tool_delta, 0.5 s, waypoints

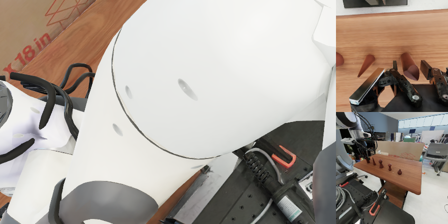R -185 786 219, 0 100 1, -66 1 -75, 51. Camera 831, 0 90 43, 100 0 0

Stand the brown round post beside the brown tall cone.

R512499413499500500536
